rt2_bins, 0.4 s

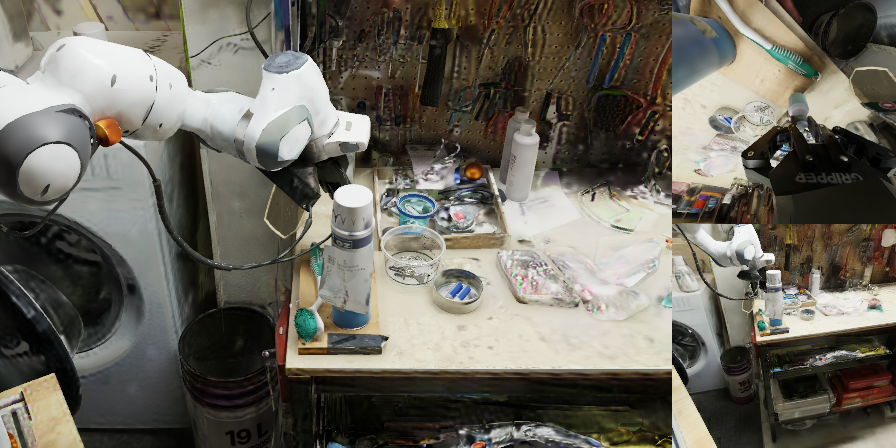R 689 145 114, 35 3 -94, -8 100 0, 26. Camera 117 -809 913, 40 70 -60, 87 -50 0

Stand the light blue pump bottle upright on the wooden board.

0 124 115 115 127 128 118 254
